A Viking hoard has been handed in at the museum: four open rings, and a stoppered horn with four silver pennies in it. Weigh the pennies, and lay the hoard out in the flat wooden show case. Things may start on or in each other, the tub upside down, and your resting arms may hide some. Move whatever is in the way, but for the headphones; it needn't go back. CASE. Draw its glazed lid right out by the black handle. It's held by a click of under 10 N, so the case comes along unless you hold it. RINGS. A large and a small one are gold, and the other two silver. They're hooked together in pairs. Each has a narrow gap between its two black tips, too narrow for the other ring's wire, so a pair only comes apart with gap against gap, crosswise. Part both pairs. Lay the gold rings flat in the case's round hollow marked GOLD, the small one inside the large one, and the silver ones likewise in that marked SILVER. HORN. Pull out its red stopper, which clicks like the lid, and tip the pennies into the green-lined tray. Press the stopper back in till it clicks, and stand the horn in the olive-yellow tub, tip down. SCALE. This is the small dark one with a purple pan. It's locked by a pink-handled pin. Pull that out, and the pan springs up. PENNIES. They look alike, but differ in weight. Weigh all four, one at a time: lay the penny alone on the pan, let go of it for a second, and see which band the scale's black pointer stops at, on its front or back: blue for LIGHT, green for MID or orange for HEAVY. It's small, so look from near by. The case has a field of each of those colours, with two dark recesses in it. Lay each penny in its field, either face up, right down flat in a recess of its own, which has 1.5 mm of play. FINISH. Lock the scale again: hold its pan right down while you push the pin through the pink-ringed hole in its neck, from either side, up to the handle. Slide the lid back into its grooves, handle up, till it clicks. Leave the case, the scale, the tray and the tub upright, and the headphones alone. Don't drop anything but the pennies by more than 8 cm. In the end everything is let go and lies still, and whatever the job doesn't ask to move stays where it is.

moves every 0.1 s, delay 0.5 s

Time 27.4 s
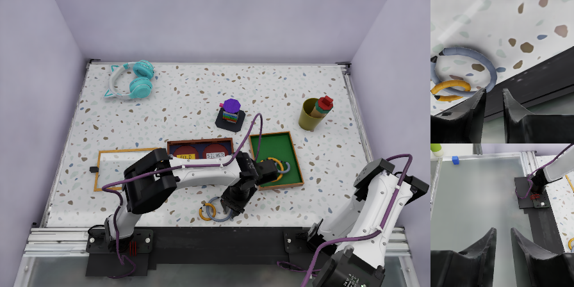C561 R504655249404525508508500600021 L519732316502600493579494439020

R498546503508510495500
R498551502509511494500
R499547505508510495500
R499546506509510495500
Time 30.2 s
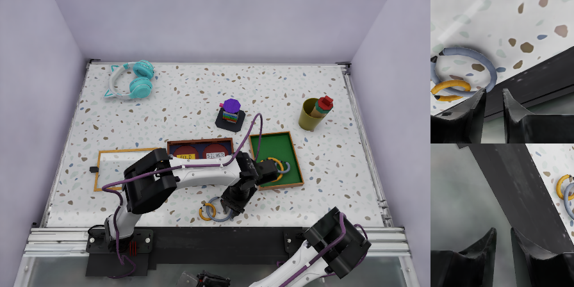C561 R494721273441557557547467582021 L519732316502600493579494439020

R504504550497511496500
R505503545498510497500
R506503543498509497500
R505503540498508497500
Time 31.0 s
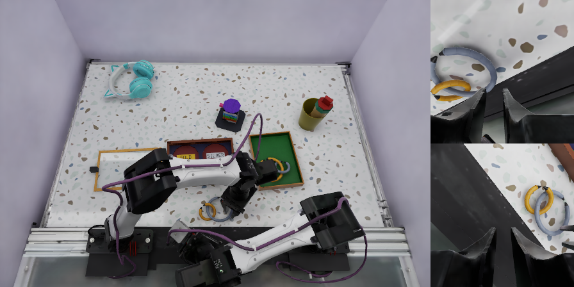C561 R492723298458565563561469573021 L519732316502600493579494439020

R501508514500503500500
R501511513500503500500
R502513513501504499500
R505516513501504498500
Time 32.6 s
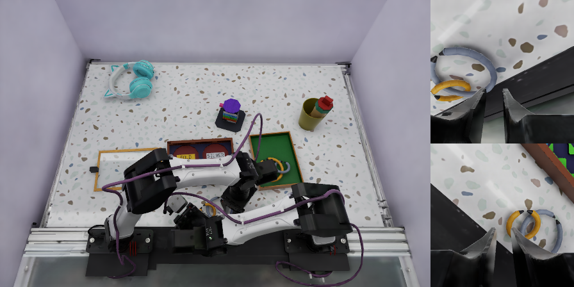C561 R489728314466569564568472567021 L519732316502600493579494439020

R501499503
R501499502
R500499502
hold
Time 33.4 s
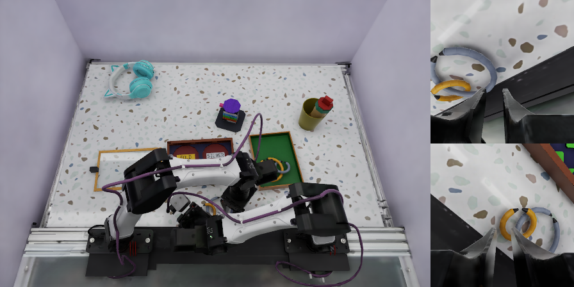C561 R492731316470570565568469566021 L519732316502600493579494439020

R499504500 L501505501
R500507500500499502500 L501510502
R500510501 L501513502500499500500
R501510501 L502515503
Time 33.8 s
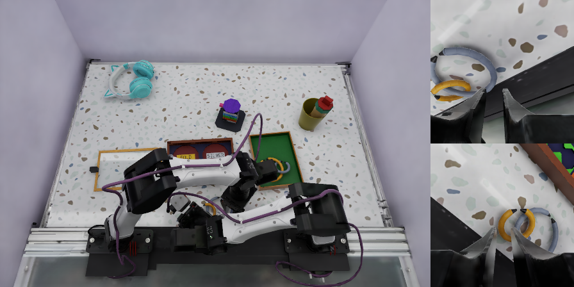C561 R492730316470569566569468565021 L519732316502600493579494439020

R497507501 L505516504
R497504501 L506514504
R499506501 L505516504
R500507501 L504518504
R500507501 L504519504
R500505501 L504517504
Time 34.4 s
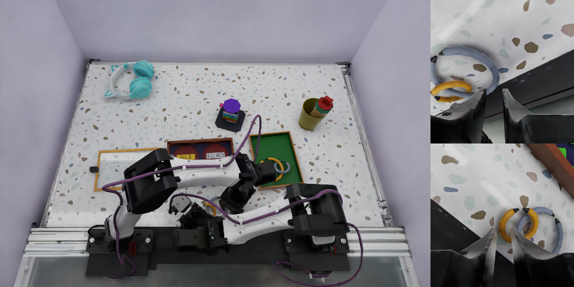C561 R493733316469569566569469565021 L517733315501600492579494439020

R500502501 L503515504
L503513504
L503512503
L502511503
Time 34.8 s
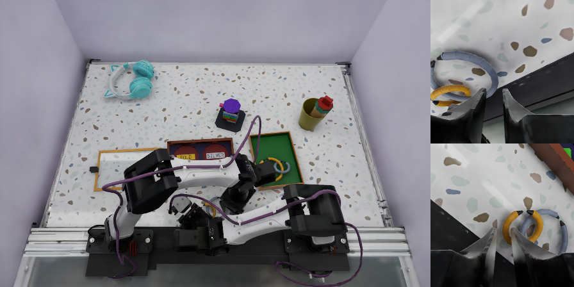C561 R492735316468569565570470565021 L518734315503600493579493439020

L502511503
L502510503
L501507503
R500501500500499501479 L501503502500499500480
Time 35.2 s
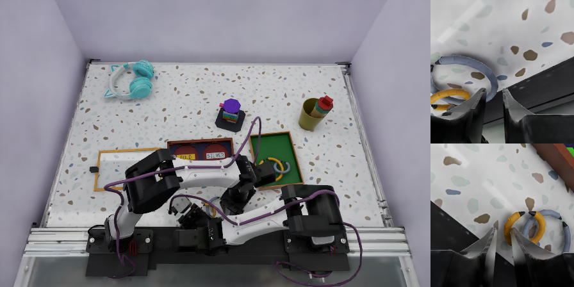C561 R492736316468568566570470565021 L518736316503600493579493439020

R500500500500499501479 L501500501500499500480
R500500499499500501488 L500499500500500500489
R500500499499500501492 L500499500500500500491
R500500499499500501492 L501499500500500500491
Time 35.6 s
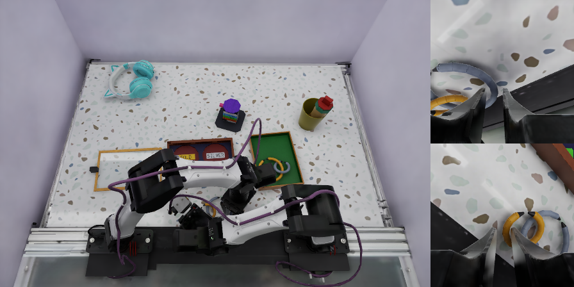C561 R492736316468568566569469566021 L519738316502600492579494439020

R500500499499500501492 L501499500500500500491
hold
hold
hold
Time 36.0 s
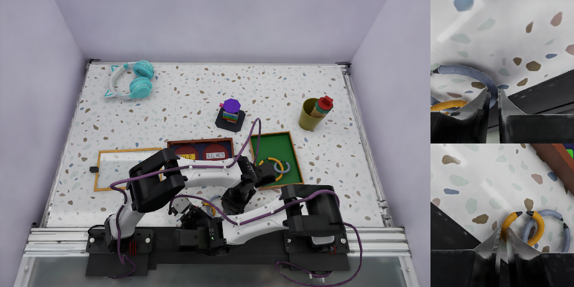C561 R492736317468568566568468566009 L519739316502600493579494439010

hold
R500495500503501503492 L501494502498497500491
R499491501506503505492 L500489504496495499491
R499485505510506510492 L500483509494490499491
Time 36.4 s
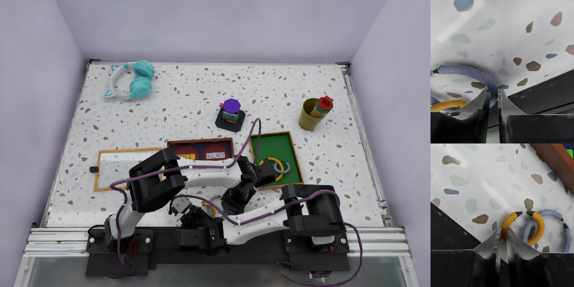C561 R492736317467568566568469566009 L519739316502600493579494439010

R498479508512509513492 L501478513492486499491
R497473514514512517492 L501474515490481499491
R494469516514514520492 L499472515489479500491
R493468517513515522492 L496474516489476502491
R493468518513516523492 L495476516489475503491
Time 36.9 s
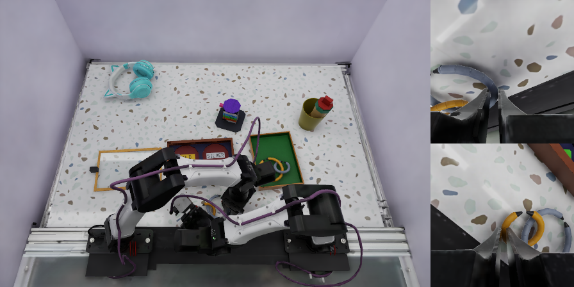C561 R493736317467566567570469565009 L519738318502600492580493441010

R494469519512517522492 L495478516490474504491
R495470520511517522492 L495480516490473504491
R495471520509517522492 L495481516491473504491
R495472522508517522492 L496483517491472504491
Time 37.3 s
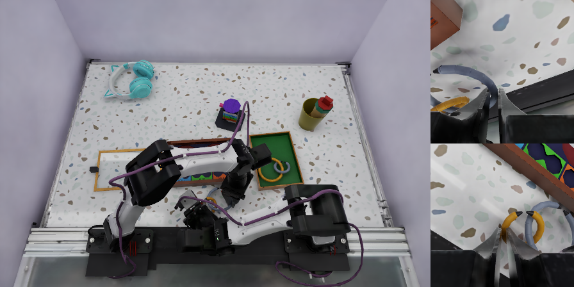C561 R493731322467555577580472553009 L520733325507599487589488456010

R495472523507517523492 L496484517492472504491
R494472523507516523492 L496486518492472504491
R493472523506515524492 L495487518493472505491
R494472522505514524492 L496488519493472505491
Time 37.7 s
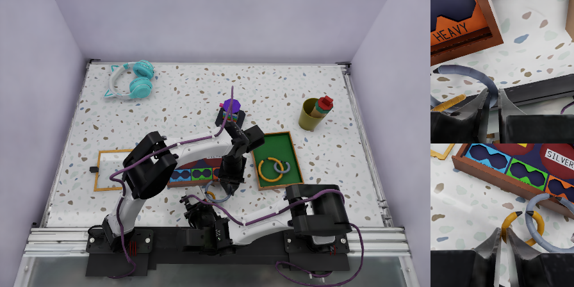C561 R492726326470542586590483540009 L519728333509598483597488480010

R494473522503513524492 L495489519494472505491
R495474521502513524492 L494490519494471505491
R497475521501512524492 L493491518494471506491
R497477521500511524492 L493491519494471506491
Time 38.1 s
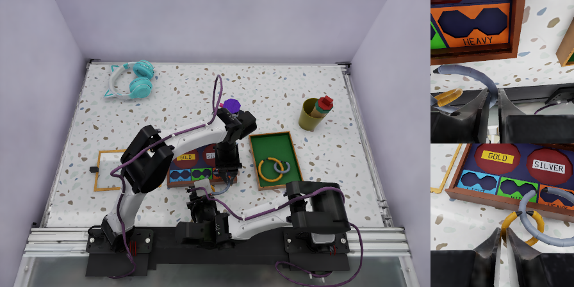C561 R492722332476535591596498526009 L518725341510598482599491507010

R498478520499509524492 L493492519495472506491
R498480519497508523492 L492493518495472507491
R496483516496506522492 L492493517496474507491
R493485514495504521492 L491494516496475507491
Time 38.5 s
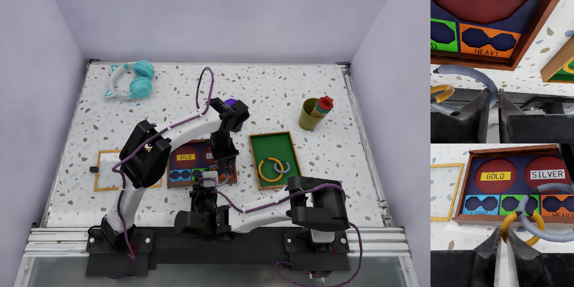C561 R491719338480531593598515516009 L516724348510598482595495530010

R493488512494502519492 L490495515497477507491
R494489511493502518492 L490495514497478507491
R493489510493501517492 L490495513497479506491
R493489510494501516492 L491495512498480506491
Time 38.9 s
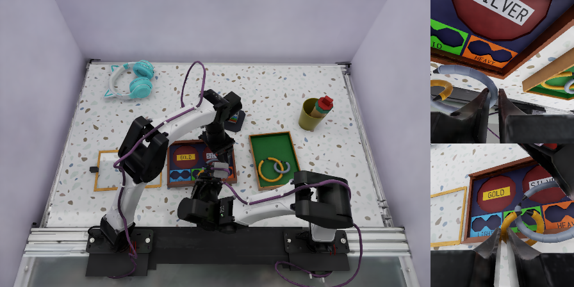C561 R493716345484529594594534506009 L515723355511598482584501554010

R493491508494500515492 L490496511498481506491
R494492508494500514492 L491496510498482505491
R494491507494500513492 L492496510498484505491
R493490507495500512492 L492496509498485505491
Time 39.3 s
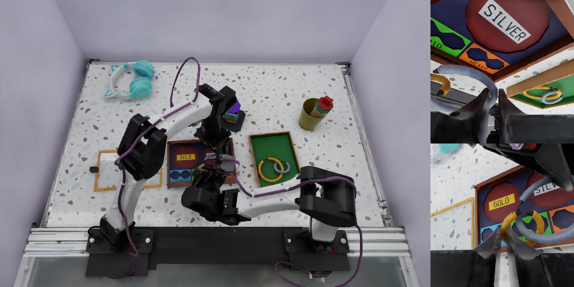C561 R493714350484532594587549498009 L513722361510598483570505571010

R493490506495500512492 L492496508498486504491
R493490506495500511492 L492496506498486504491
R493490506495500511492 L491495506498486504491
R493490506496500510492 L491495505498487504491
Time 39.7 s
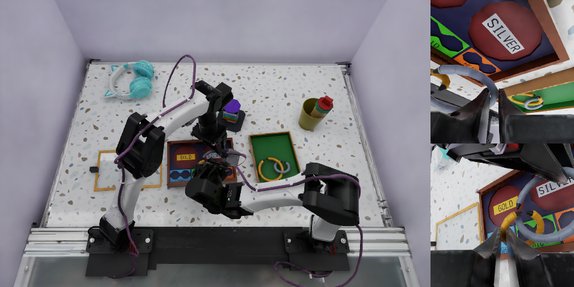C561 R493714354482536592580559492009 L511722366509598484555509583010

R493490505496500509492 L492495504498488504491
R493489504496499509492 L493495504498489504491
R493489504496499509492 L493494504498489503491
R493488504497500509492 L493495504498490503491
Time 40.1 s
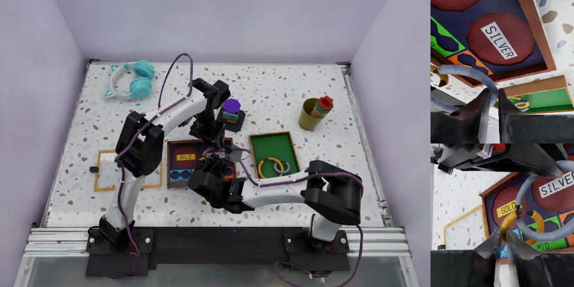C561 R493714357481539590575565487009 L510722369509598484545510589010

R493489502498499507492 L493496502498492503491
R493489500499499505492 L495496500498494502491
R493489500500499504492 L496496499498496502491
R494489500500499503492 L497495498498497502491
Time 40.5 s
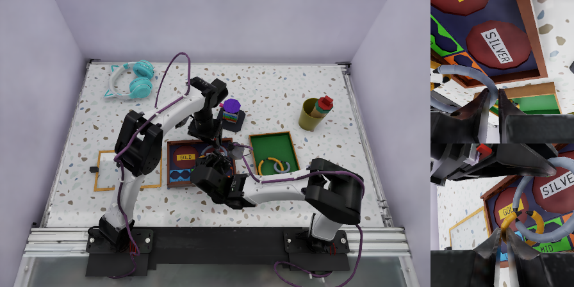C561 R493715359479542588571569483009 L508722372508598485535511593010

R494489500500499503492 L496496498
R495489500501499503492 L496496498
R495490501 L496497497
R496492501 L497497498
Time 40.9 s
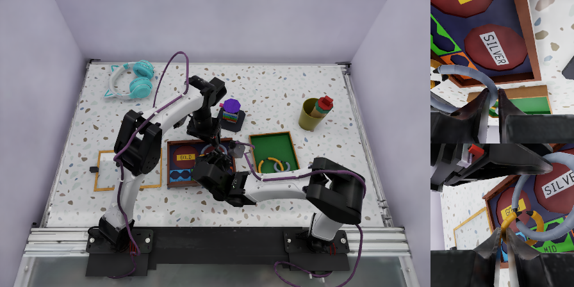C561 R493715360478544587568571481009 L507722373508599485529512595010

R496494501 L498498499
R497496501
R498498500
hold
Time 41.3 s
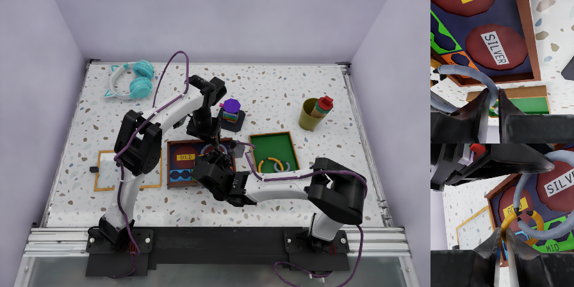C561 R493714359477544587567572482009 L507722373507598484528513595010

hold
hold
hold
R499500498
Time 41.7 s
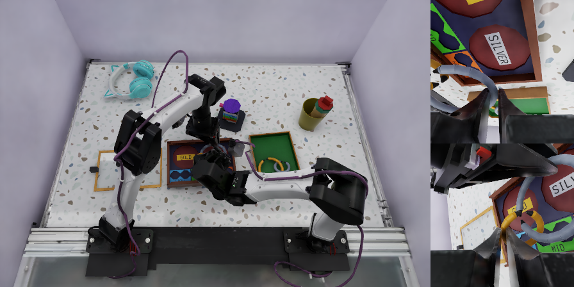C561 R492712360476543587566573482009 L506721372507598483527514595010

R498500498
R498500497
R497501496
R497503496
R498504497
R499505497
R500507496
R499508496
R498509496
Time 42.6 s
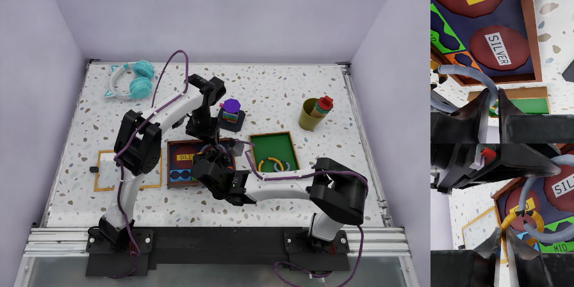C561 R491711360476542587565574482009 L506721372507598483527514595010

R497509496
R497511496
R497513496
R497513496
R497512496
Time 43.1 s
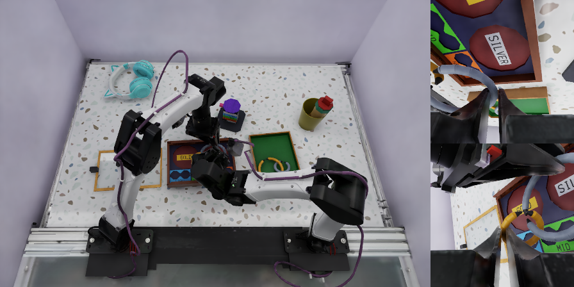C561 R491710359475542587565574483009 L506721372507598483527514595010

R495512495
R494513494
R492514493
R491514492
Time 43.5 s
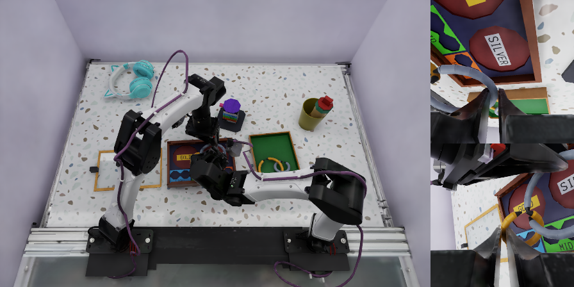C561 R490711359475542587565574483009 L506721372506598484527514595010

R491512493 L502500500
R494510494 L502500500
R498510496
R501511498
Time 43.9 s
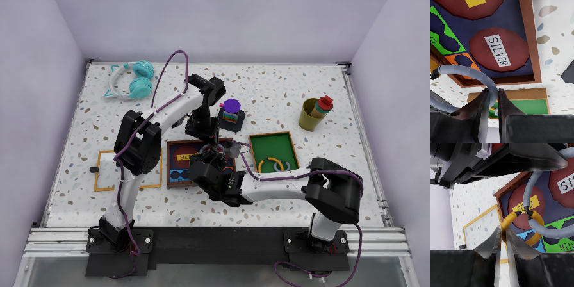C561 R489712359476542588565574483009 L506721373506598484527514595010

R501511498
R501511498
R501510498
R501506498
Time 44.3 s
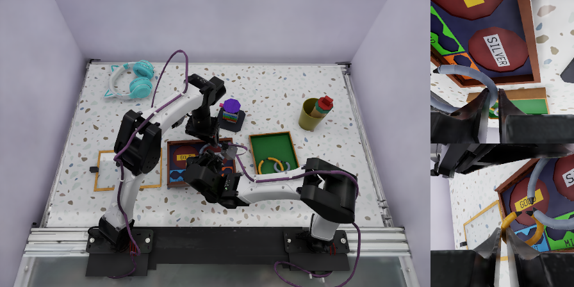C561 R486712358475542587565574483009 L506721373506599484527514595010

R502502500
R502500501
R502500501
R502501501
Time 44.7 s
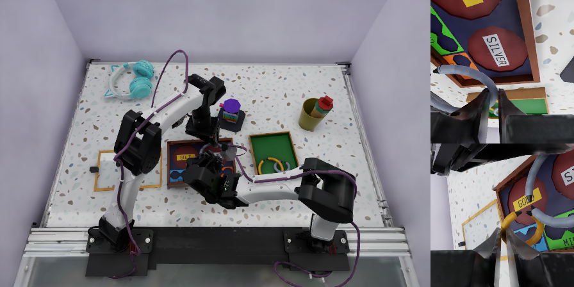C561 R486714357475543587565574482009 L506721373506599484527513595010

hold
hold
hold
hold
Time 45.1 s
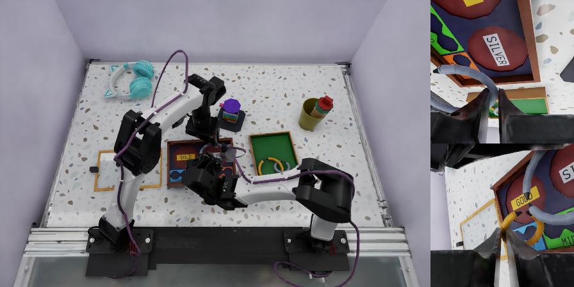C561 R486715357476543587566573482009 L506721373506599484527514595010

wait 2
R494505499499499499492
R487509498499498499492
R486508501500493493492
R488503503501489488492
R489497504502484484492
R487496504502480481492
R488499506501479479492
